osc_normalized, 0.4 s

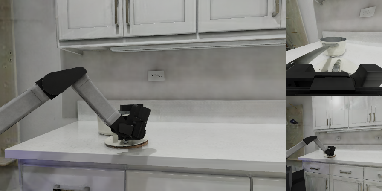R 553 63 39, 35 93 -7, 94 -35 -1, 47. Camera 77 -652 270, 63 78 -6, 78 -63 -1

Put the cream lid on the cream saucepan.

[0.004, 0.004, 0.004, 0.001, 0.002, 0.015, 0.94]
